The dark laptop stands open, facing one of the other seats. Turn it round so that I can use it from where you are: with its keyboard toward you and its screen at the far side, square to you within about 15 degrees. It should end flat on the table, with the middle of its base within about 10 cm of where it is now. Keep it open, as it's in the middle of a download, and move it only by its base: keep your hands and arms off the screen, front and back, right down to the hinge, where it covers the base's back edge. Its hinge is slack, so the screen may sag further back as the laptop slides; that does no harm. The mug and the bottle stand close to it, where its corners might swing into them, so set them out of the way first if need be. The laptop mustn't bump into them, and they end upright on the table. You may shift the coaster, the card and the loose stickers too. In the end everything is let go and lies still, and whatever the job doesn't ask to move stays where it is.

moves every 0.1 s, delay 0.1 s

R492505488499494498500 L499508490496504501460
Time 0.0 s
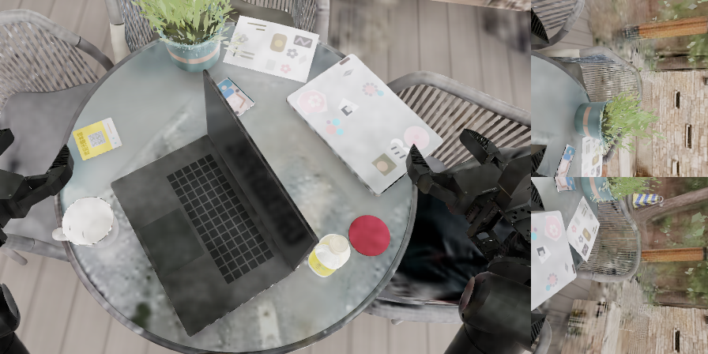C568 R579659335469526591595503531094e577688217 L419661333525527593596499474095e427689214

R485509475498487496500 L498516480493507502460
R488510476498489496500 L495515481493506503462
R489511476498490496500 L497513484493506503477
R484512472498487496500e520490468 L497513485492507503493
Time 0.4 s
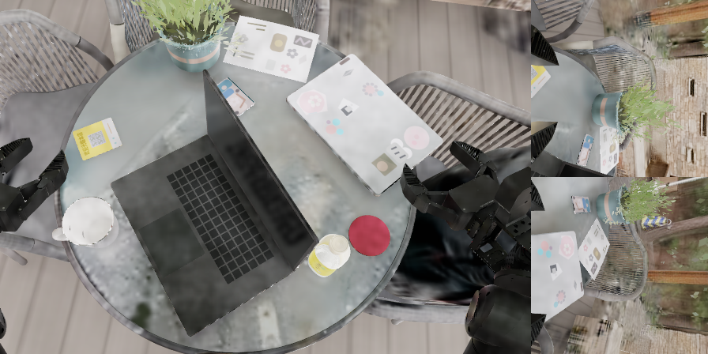C568 R573662327457529586589500545094e581687210 L419666327533535588594499465057e421687210

R487511474498489496500e521489469 L497512487493507503500
R489512473497490496500 L497511488493507503500e474487490
R484512470497487496500 L497511487492507503500e472486491
R486512473498488496500 L495510488493506503500
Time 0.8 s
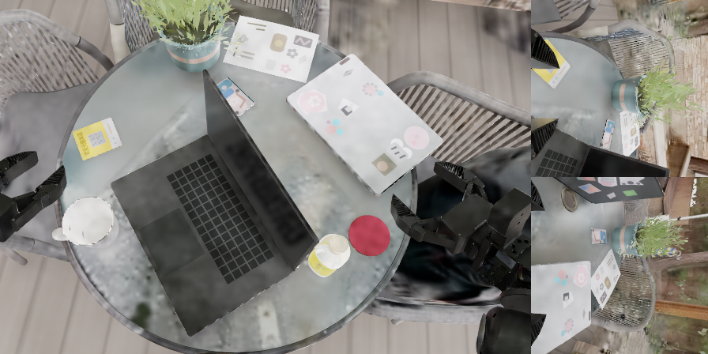C568 R567666316444534576580497560094e587683198 L418670321540545580590499455053e411683207

R485512473498488496500 L497510488493507502500
R483513470497487496500e515485476 L498511488492508503500
R485511472497488497500e515484479 L497509490493507503500
R486512472496488496500 L498509489492507503500
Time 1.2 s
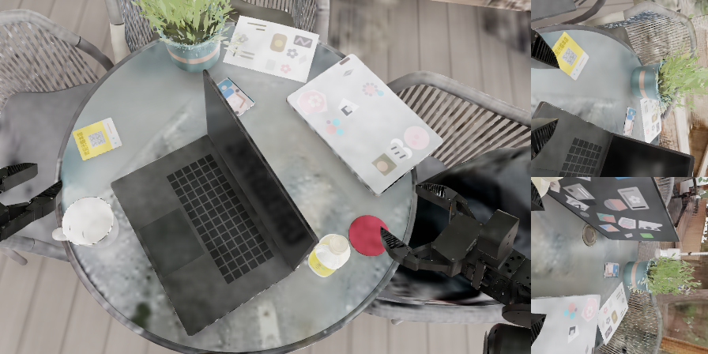C568 R560671305433539564568495573094e591678189 L418674317546554570584497447053e402677206

R484512472497487496500 L498510489492507503500
R485511475497488497500 L498509490493507503500
R488510479497490497500 L500509491493507502500
R490508483497491497500 L500508493494506502500
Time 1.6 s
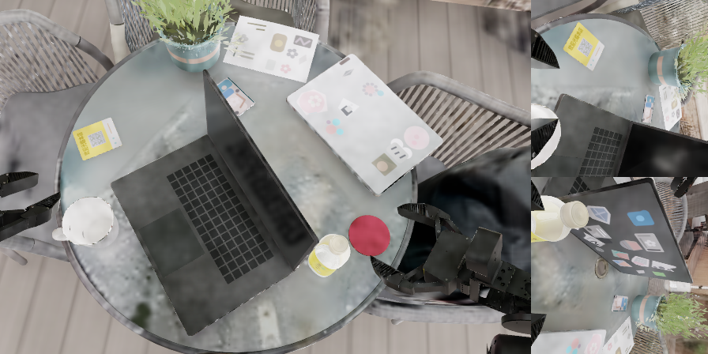C568 R554675295426545550554496584094e596673184 L417677313550563560579495439053e395671205

R491507485497492498500 L500507494495505502500
R492505488498493498500 L500506494496504502500
R494504490499494498500 L500505495496504502500
R497503495499496499500 L501504497497502501500
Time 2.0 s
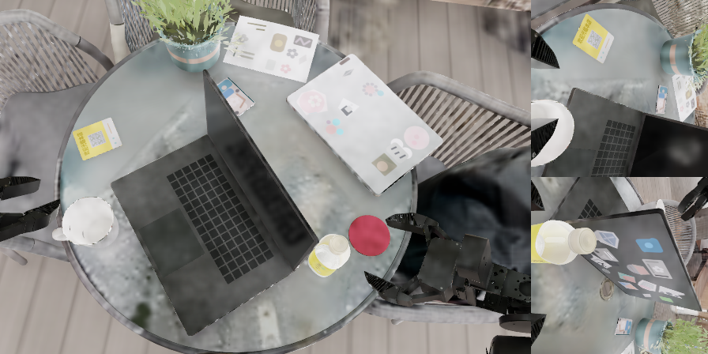C568 R550677289422548540545497589094e599671183 L416679310552568552575493434053e390667206

R497503496498496499500 L501504498497503501500
R496503495498494499500 L501504497496504501500
R495502494498492498500 L500504497496505502500
R495502495498492498500 L500504496496505502500
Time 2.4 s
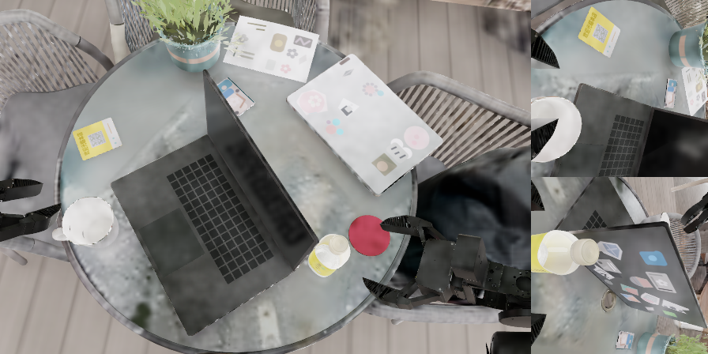C568 R549678287420551533538498593094e602670185 L417681309553571546572491431053e387664207

R495502495498493498500 L500505496496505501500
R497502497499496499500 L500503498497503501500
hold
hold
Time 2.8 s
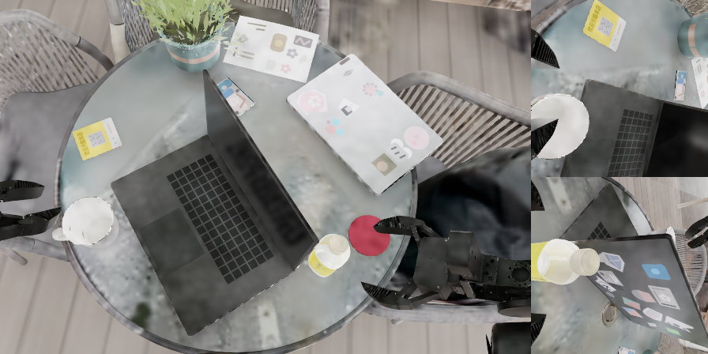C568 R548679285419553526531500595094e605668188 L416682308554574541569490428053e385661208

hold
hold
R491508503 L506512503
R482517506 L512523506
R478520505 L514527506
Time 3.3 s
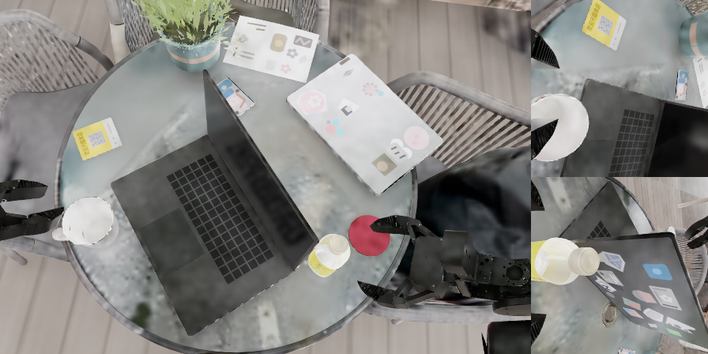C568 R545681286419553526531499595094e605669188 L418685309553574540569490428053e385662208

R480519504 L512524506
R482517505 L511521506
R483516505 L511520506
R490509502500500500460 L506512503500500499460
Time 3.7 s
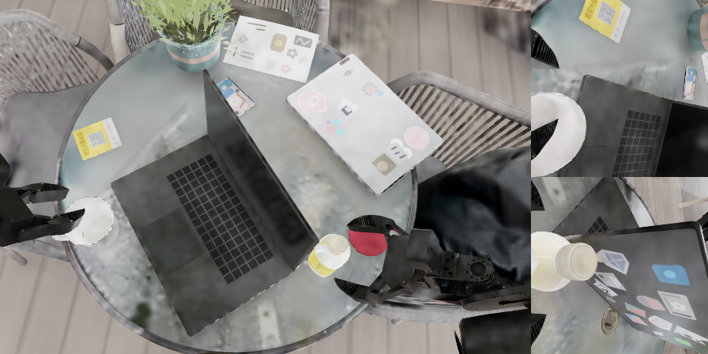C568 R538688289419553526531500595094e605670190 L423694311554574540569489428053e388665209

R497503500500500500460 L502505501500499499460
R500500501500500500460 L499501501500499500460
R500500501500500500466 L499500501501500501475
R500500500500500500483 L499499501501500501488
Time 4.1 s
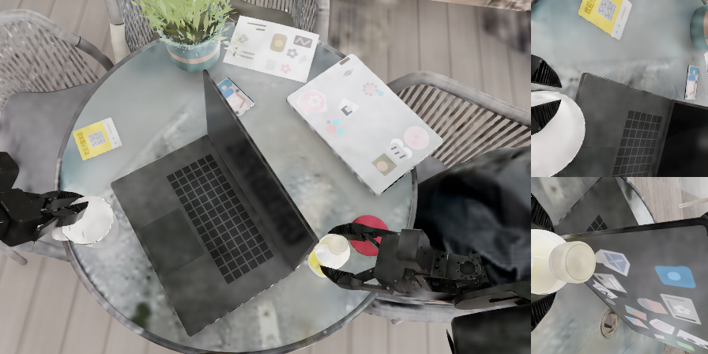C568 R536690289419553526530500595059e604671191 L424696312554574540569489428011e389667209

R500500500500500500484 L498500500500499500493
R501500500500500500484 L498500500500499500493
L499500500500500500493
R504494508 L494492505
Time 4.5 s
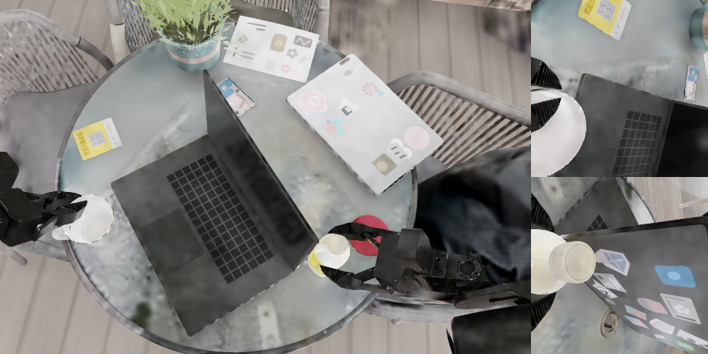C568 R536690289419553526530500595059e605671192 L424696312554574540569489428009e389666209

R506487516 L488483509
R507487521 L492485508
R506492518 L498492504
R504495513 L501498500
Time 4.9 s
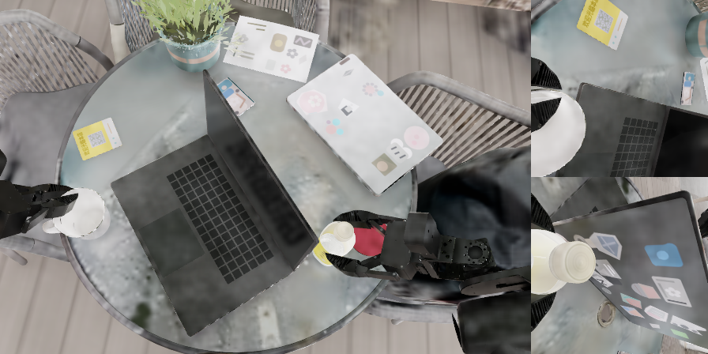C568 R538686295419553526530500595059e606671198 L421693314553574541569489429008e387665211

R503496510 L501498500
R502497508 L502498500
R502498507 L502498500
R502497507
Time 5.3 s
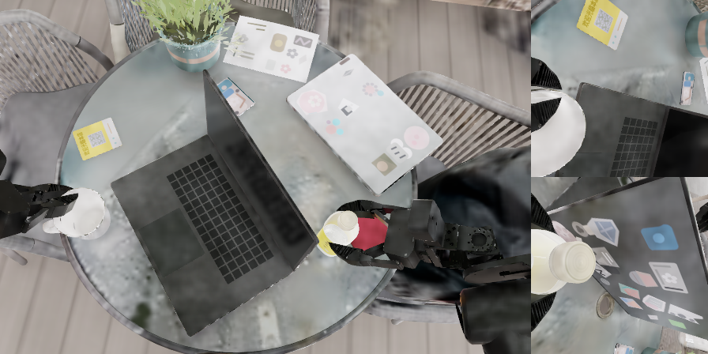C568 R540685299419553526530500595059e607672202 L421693314554574540569489429008e387665211

R502497507
R501497507
R500498504
hold
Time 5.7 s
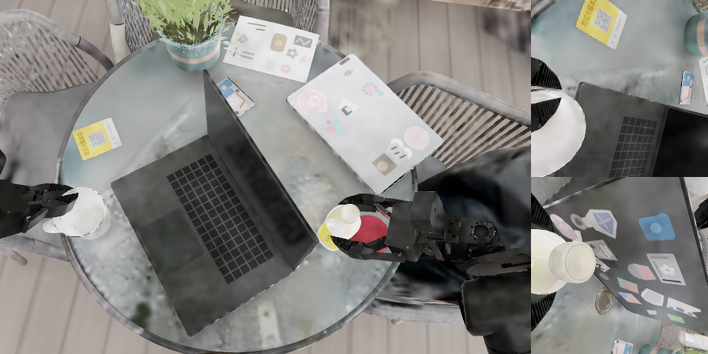C568 R540684301419553526530500595059e608672205 L421692314554574540569489428008e387664212

hold
hold
R503497514 L492496511
R507494528 L484492521500499500493
R509492536 L479490527
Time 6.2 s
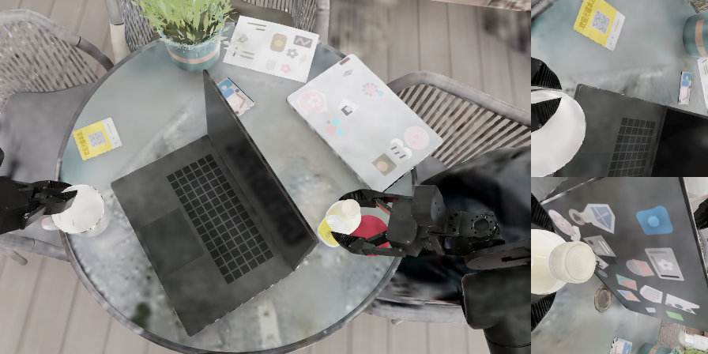C568 R541684305419553526530500595059e608672208 L419691317554574540569489428008e387663214

R506495523 L488494517
R504496524 L491497520
R504495530 L492498527500499500493
R505493537 L489497534500498500493
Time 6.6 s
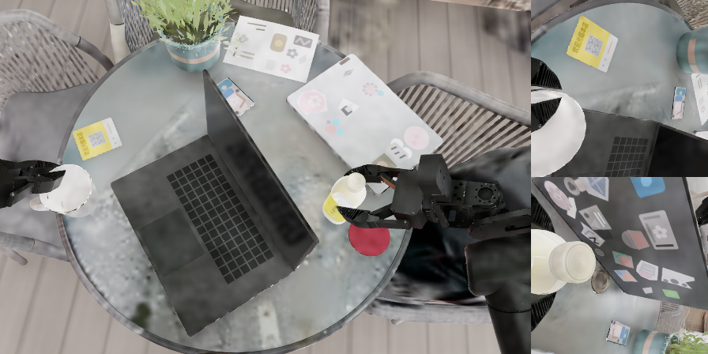C568 R543682314419553526530500595059e609671218 L414689324554574541569489429008e385660220

R503495524 L492497522
R502496524500501500490 L495499523500498501493
R501496530 L497500530500497501493
R502494537 L498499536500497500493
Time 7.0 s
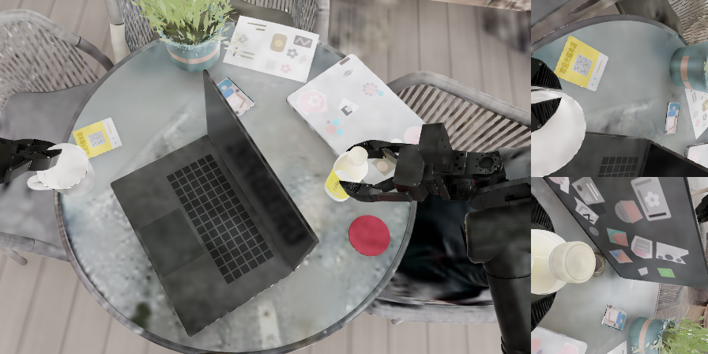C568 R545680327419553526531500595059e609669230 L411688336552574542571489431008e385658231

R500495524 L499499523
R498496524501501500490 L502500523501498500493
R497496531500502500490 L504502530501497500493
R496495537 L506503536500497500493
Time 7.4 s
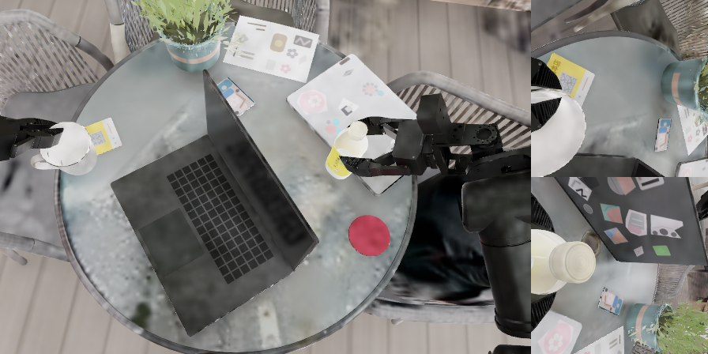C568 R546679337420553527531500595059e607667239 L411688345551574544573489433008e387656239

R497496524 L503500523
R495497523 L506500523500497500493
R493497530501501500490 L508503529500496500493
R490495537501502501490 L512504534500496500493
